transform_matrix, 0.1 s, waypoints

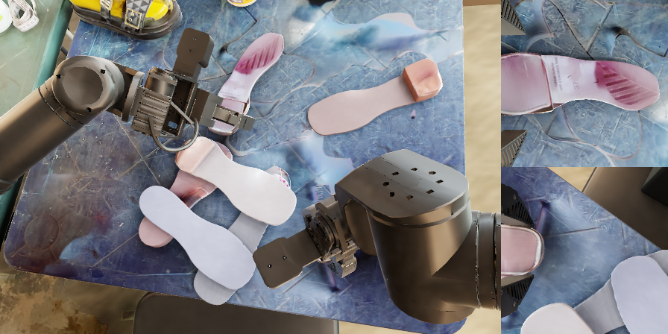R 235 -228 44, -5 7 -100, 87 50 -1, 61. L 502 -30 17, 34 -14 -93, -40 -92 -1, 108. Camera 158 -195 703, 31 14 -94, 4 -99 -14
right matrix: -0.498 0.866 -0.054 0.235 0.863 0.501 0.071 -0.228 0.089 -0.011 -0.996 0.044; gripper: 0.061
left matrix: 0.851 -0.399 0.341 0.502 -0.374 -0.917 -0.139 -0.030 0.368 -0.009 -0.930 0.017; gripper: 0.108

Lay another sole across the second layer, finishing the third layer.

right matrix: -0.497 0.866 -0.051 0.236 0.863 0.500 0.075 -0.228 0.090 -0.007 -0.996 0.057; gripper: 0.020
left matrix: 0.850 -0.406 0.335 0.502 -0.381 -0.914 -0.141 -0.030 0.364 -0.008 -0.931 0.017
